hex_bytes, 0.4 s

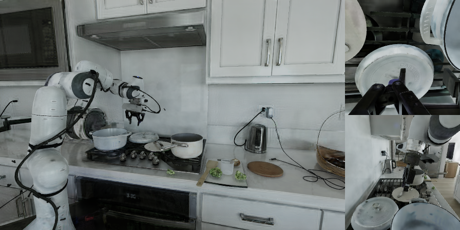R -280 272 1274, -15 95 26, -97 -19 12, 54. Camera 476, 0 16 99, 100 1 0

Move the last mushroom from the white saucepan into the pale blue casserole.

8B80EA63D86A8AADEC60A
